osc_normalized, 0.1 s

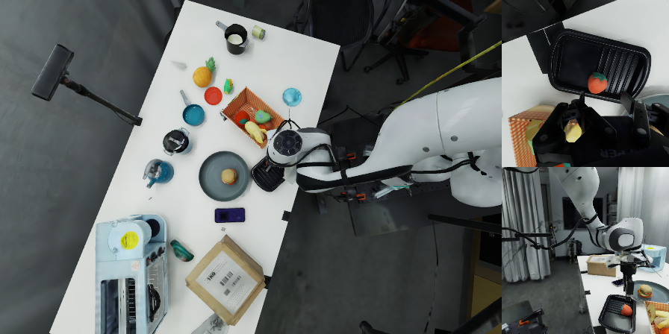R 550 -139 113, -2 0 -100, 72 70 -1, 68. Camera 668 -52 886, -2 -10 -99, -98 18 0

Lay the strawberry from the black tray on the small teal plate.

[-0.002, -0.001, -0.019, 0.000, -0.001, -0.015, -0.53]
